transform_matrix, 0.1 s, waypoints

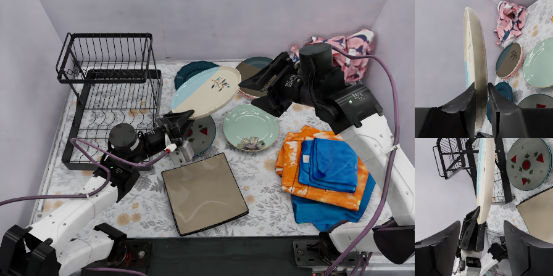R 298 -71 375, 66 56 -51, -21 -51 -83, 56. L 286 74 293, 49 -87 6, -46 -31 -83, 13. Camera -185 18 964, 52 2 -86, 0 -100 -2
right matrix: 0.722 -0.215 0.658 0.298 -0.658 -0.509 0.555 -0.071 0.216 -0.833 -0.509 0.375; gripper: 0.056
left matrix: -0.741 -0.459 0.490 0.286 -0.381 -0.313 -0.870 0.074 0.552 -0.832 0.057 0.293; gripper: 0.013

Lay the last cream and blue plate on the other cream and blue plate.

right matrix: 0.723 -0.216 0.656 0.295 -0.655 -0.517 0.552 -0.071 0.220 -0.829 -0.515 0.377; gripper: 0.057
left matrix: -0.791 -0.389 0.473 0.285 -0.372 -0.309 -0.875 0.072 0.486 -0.868 0.099 0.304; gripper: 0.000
